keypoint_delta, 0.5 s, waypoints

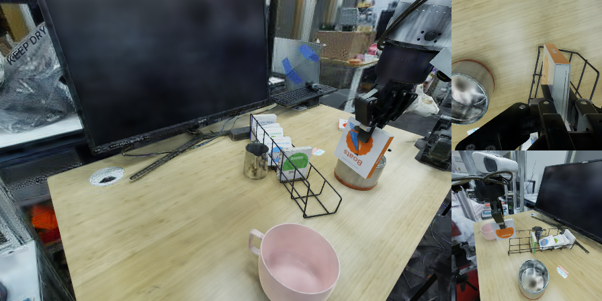R 284 206 400, -5 100 7, -92 -2 -38, 17. Camera 428, 1 53 85, 100 -2 0

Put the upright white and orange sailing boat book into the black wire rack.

R443515549491500493521501512
